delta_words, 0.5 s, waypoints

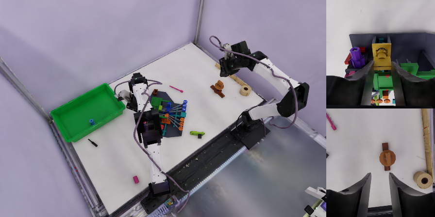R 337 846 805, -31 76 58, 87 -1 48, 32. L -122 953 615, -24 97 5, 21 0 98, 32. Camera 1055, 0 83 55, 100 0 0

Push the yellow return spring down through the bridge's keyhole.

R close 1 L down 12 away 1 tipnear 1 close 32
